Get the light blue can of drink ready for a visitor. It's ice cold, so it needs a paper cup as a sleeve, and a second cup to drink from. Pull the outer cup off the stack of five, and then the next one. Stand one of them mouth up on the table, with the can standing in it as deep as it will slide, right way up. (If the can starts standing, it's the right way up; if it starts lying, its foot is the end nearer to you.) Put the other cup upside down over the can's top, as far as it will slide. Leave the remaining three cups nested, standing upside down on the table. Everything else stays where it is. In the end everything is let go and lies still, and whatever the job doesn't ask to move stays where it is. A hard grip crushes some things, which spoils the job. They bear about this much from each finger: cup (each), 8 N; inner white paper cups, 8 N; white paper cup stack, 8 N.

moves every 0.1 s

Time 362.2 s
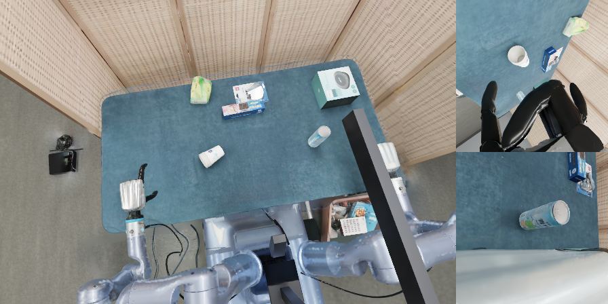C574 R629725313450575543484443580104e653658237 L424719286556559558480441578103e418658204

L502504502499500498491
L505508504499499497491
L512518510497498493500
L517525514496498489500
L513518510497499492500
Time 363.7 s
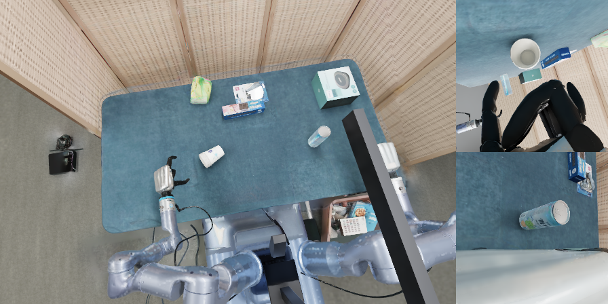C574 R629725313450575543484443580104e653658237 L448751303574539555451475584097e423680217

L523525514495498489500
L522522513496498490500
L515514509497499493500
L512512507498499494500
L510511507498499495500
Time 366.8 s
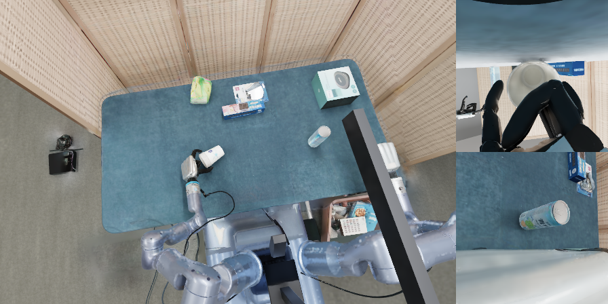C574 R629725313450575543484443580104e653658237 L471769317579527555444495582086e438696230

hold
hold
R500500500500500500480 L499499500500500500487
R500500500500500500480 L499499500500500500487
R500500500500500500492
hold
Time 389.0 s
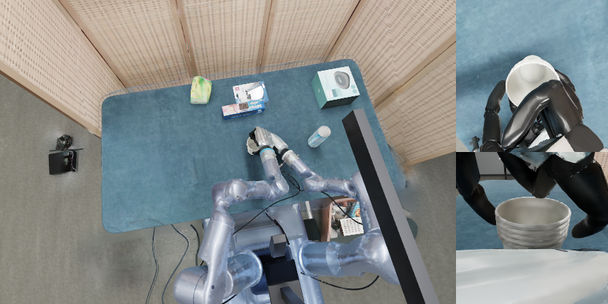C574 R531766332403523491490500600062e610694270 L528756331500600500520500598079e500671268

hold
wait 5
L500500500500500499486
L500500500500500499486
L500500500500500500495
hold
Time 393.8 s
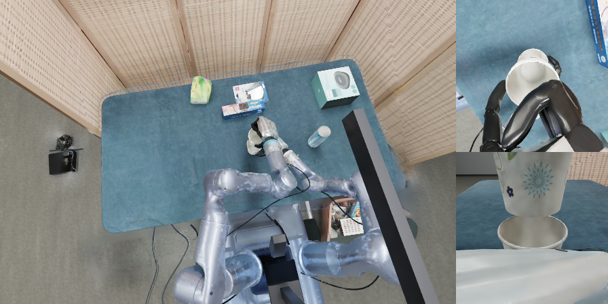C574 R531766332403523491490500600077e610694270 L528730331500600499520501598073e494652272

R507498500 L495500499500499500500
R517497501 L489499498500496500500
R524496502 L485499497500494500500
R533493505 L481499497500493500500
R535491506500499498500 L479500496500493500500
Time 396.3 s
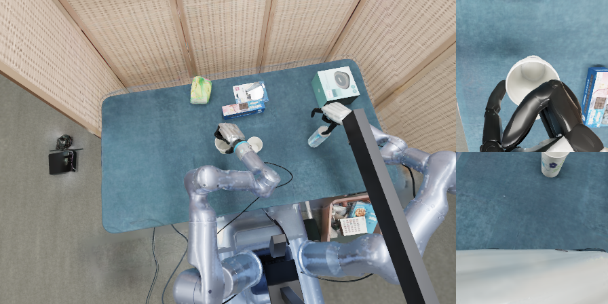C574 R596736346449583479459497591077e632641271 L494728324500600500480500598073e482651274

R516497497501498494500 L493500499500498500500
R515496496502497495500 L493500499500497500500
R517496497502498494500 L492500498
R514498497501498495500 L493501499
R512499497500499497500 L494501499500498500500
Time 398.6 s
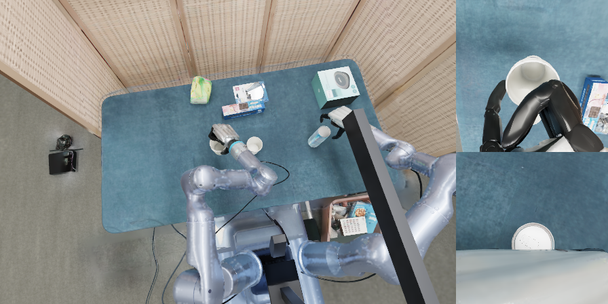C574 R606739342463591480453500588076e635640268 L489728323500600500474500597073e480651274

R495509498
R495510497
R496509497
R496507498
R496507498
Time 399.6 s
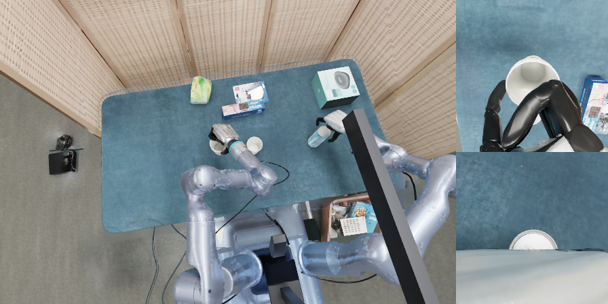C574 R604744340462591480453500588076e635644269 L489728323500600500474500597073e480651274

hold
R499500500500500500472
R499500500500500500472
R500500500500500500490
hold
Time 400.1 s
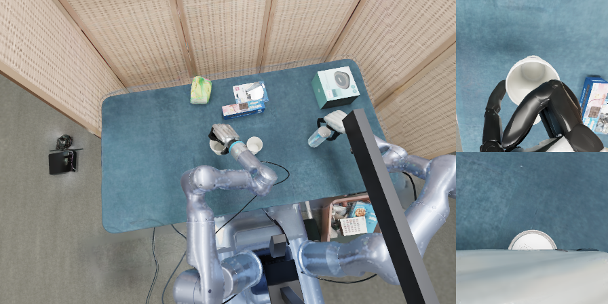C574 R604744340463591480453500588055e635644269 L489728323500600500474500597073e480651274

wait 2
R500497500500500500506
R500493500
R495485500501499500500
R490477502501497500500
R475472501501494501500
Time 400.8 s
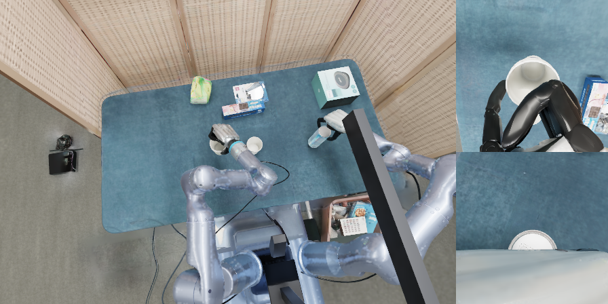C574 R601739339463590478451501587055e635639268 L489728323500600500474500597073e480651274

R466471500502491500500
R462477498501489500500
R462481499501489501500
R464484499501490500500
R464486498501491500500
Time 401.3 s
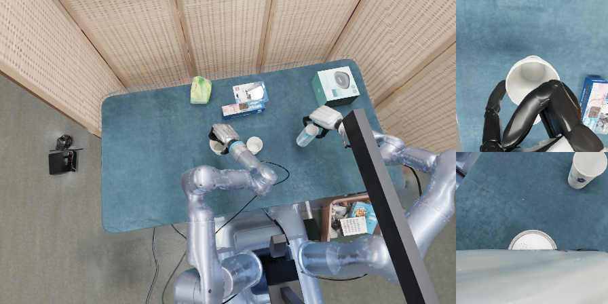C574 R584731337467591473437501578055e629632270 L489728323500600500474500597073e480651274

R463486498501490500500
R462486498501490501500
R462487498501490500500
R462489498501490500500
R461490497501490500500
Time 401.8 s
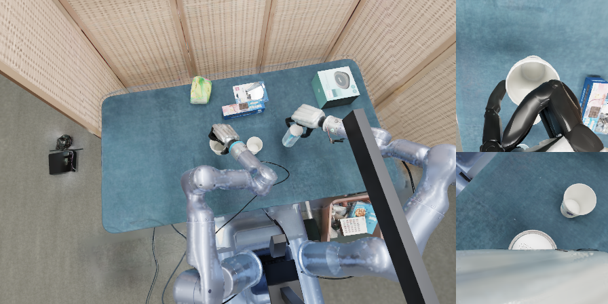C574 R566726335472591468425501566055e622629274 L489728323500600500474500597073e480651274

R477493500501494500500
R477493500501494500500
R471493499500492500500
R460490498500490501500
R460490498501489501500
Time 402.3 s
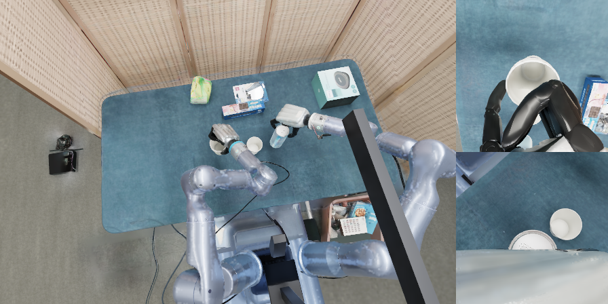C574 R551723334477590464417501556055e614628278 L489728323500600500474500597073e480651274

R462491499502490500500
R465492499502491500500
R475494499501494501500
R480496500501495500500
R482497500500495500500
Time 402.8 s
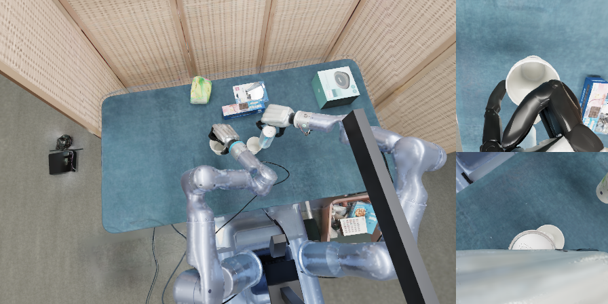C574 R538721333481590462411501546055e605628281 L489728323500600500474500597073e480651274

R481495500501495501500
R484495500501496501500
R487496500500497500500
R488496500501497500500
R490497501501497500500
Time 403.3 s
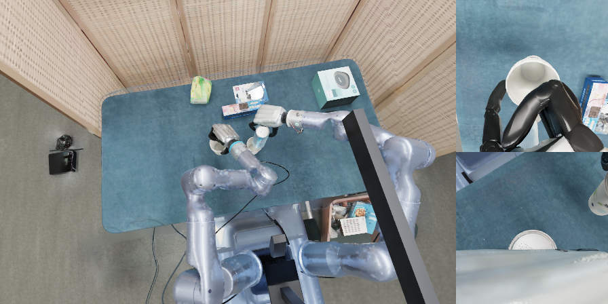C574 R532720332484590461409501540055e600629282 L489728323500600500474500597072e480651274

R491497501
R490496501501498501500
R491496500501498501500
R493496500
R495496500
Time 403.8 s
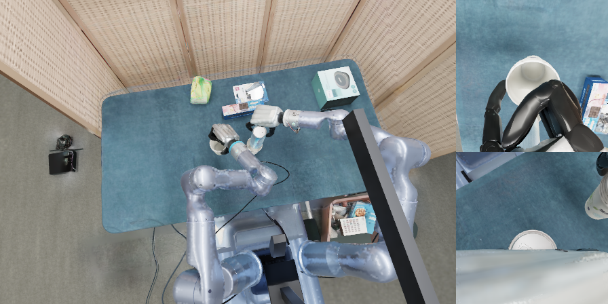C574 R530720332485591461408501538055e599629283 L489728323500600500474500597072e480651274

R497497501
R497497501
R497497501
R497497501
R498497501
R498498500
hold
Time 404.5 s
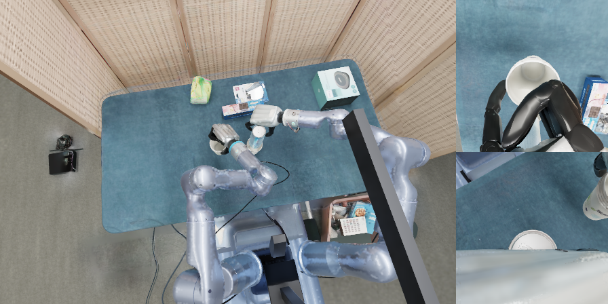C574 R529720332484591461407500538055e598629283 L489728323500600500474500597072e480651274

hold
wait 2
R501502500
R501504500
R501513500
R501521501
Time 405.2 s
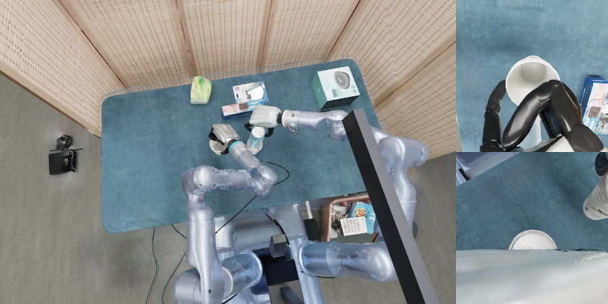C574 R529722333484591462407500537055e598631284 L489728323500600500474500597072e480651274

R502527500
R501526500
R501523500
R501513500
R501511501
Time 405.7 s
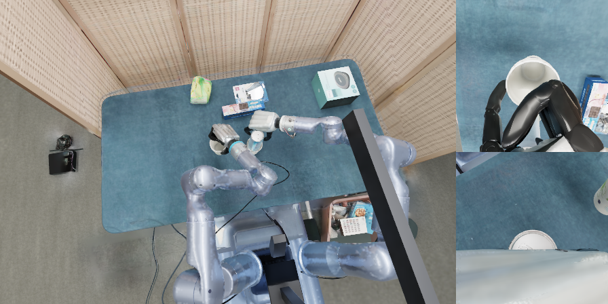C574 R529732333484591461407500538055e599639286 L489728323500600500474500597072e480651274

R501512501
R501513500
R501510499
R500508500
R501508500
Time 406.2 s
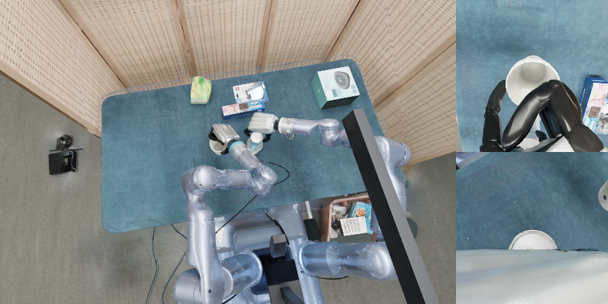C574 R529737332484591461407500538055e599643287 L489728323500600500474500597072e480651274

R501509501
R501509501
R501506500
R501502499
hold
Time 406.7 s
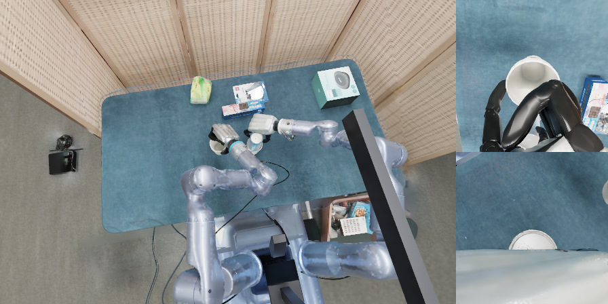C574 R529739333484591461407500538055e598645287 L489728323500600500474500597072e480651274

hold
R501502500
R501503500
R500504500
R500504500
R500503500
R500503500
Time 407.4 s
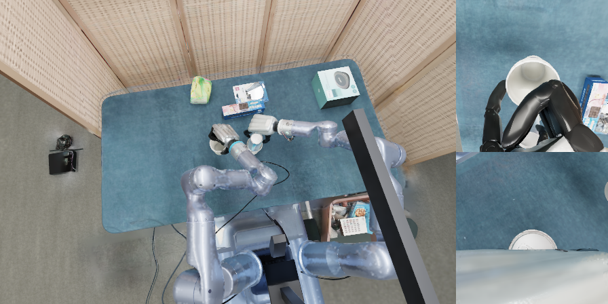C574 R529741333484591461407500538055e598646287 L489728323500600500474500597072e480651274

R500503500
R500504500
R500504500
R500504500
R500503500
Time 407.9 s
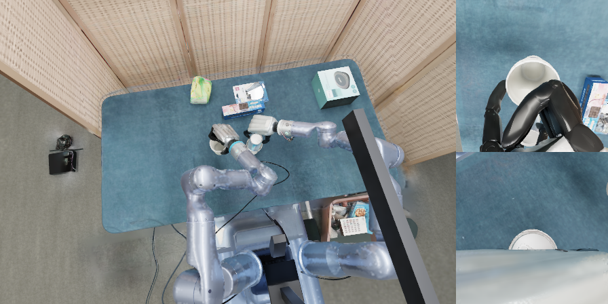C574 R529742333484591461407500538055e598648288 L489728323500600500474500597072e480651274

R501503500
R501504499
R501505499
R500500500
hold
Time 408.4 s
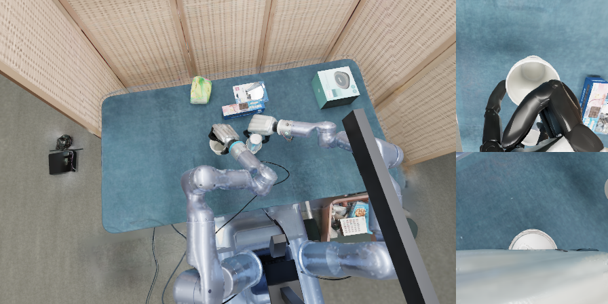C574 R528742333483591461408499538055e598648288 L489728323500600500474500597072e480651274

hold
hold
hold
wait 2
R500501500500500500530
R500501500500500501530
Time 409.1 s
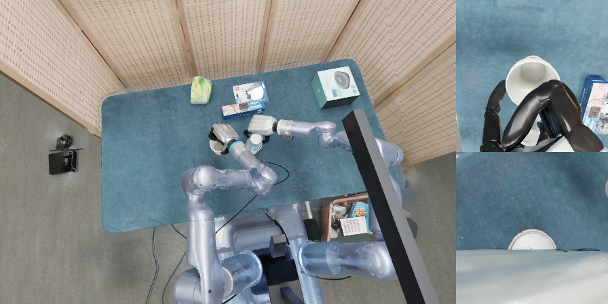C574 R528742333484591461407499538063e598648288 L489728323500600500474500597072e480651274

R500501500500500500516
R501501500500500500506
hold
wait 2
R501497502 L499504500
R501494503 L499507499500499500500
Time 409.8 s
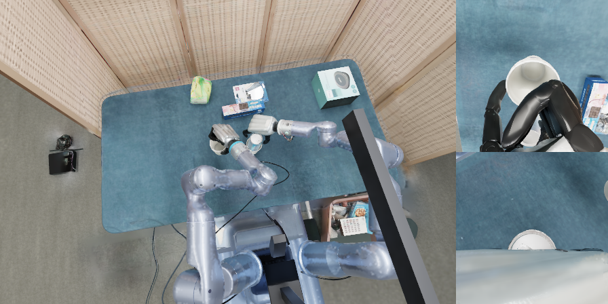C574 R529742333483590461408499538070e598647287 L489729323500600500474500597072e480652273

R503484508 L498516498500496500500
R504476511 L498523497500495500500
R505471515 L497531496499494501500
R505471514 L497534496499493501500
R503479510 L498533495499494500500
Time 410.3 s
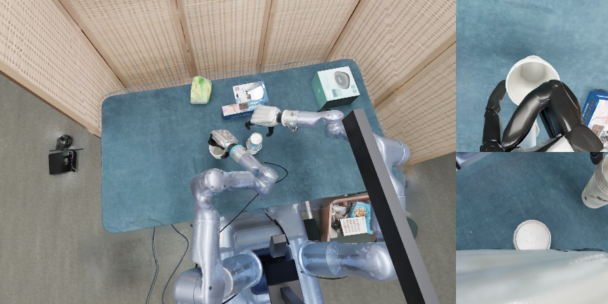C574 R531730338483590461408499538070e597641287 L488742322500600499464501593072e485661273

R502487507 L498528495499495500500
R501493503 L498522497499496500500
R501495503 L499513499
R500497501 L499510499499498500500
L499510499500497501500
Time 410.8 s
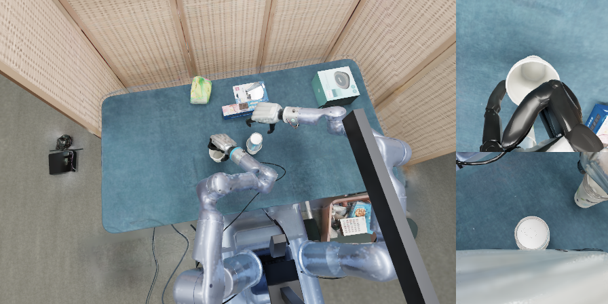C574 R531728339483591461407499538070e596639286 L486750321499600498458502591072e489668271

L500512498
L501510498499499500500
L499508500
L499506500500499500500
L500507499500498500500
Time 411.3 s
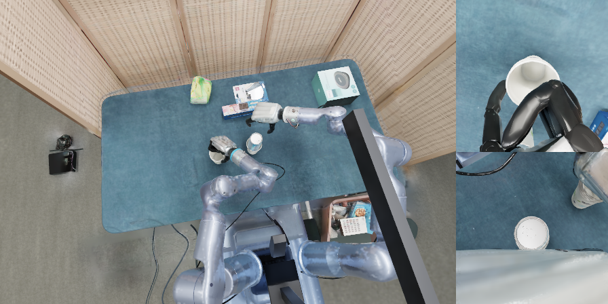C574 R531728339483591461407499538070e596639286 L486754320499600497456502590072e491672270

L499507499
L501506499
L500503500
hold
hold
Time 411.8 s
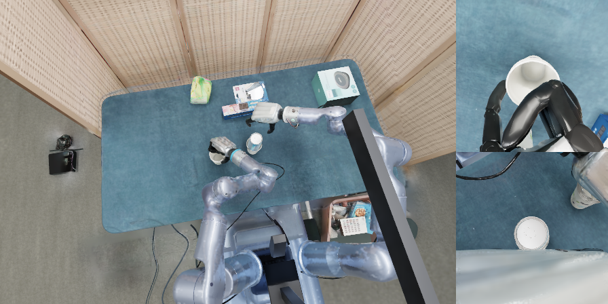C574 R531728339483591461407499538070e596639286 L486756320499600497455502589072e492673269

hold
L500500500500500500521
L500500500500500500521
L500500500500500500511
hold
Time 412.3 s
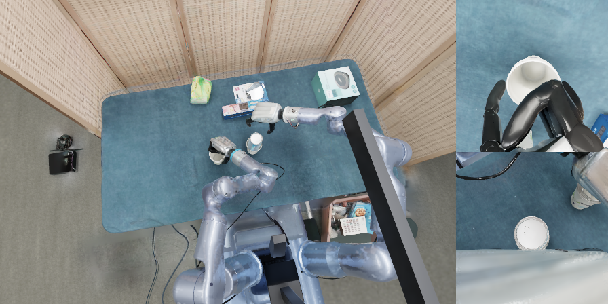C574 R531728339483591461407499538070e596639286 L486756320499600497455502589083e492673269

hold
hold
L500499500502500499500
L500499499503500499500
L498499499
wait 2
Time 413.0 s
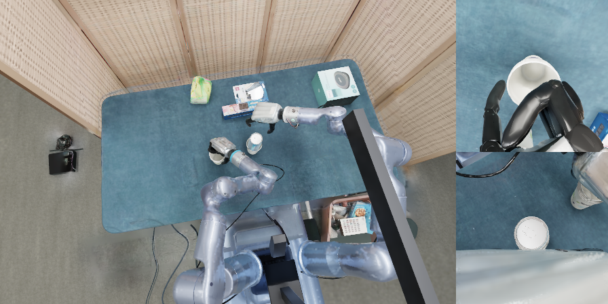C574 R531728339483591461407499538070e596639286 L486756320500600499455501589083e491673270

hold
hold
L500498500500499500482
L500498500500500500482
L500498500500500500492
hold
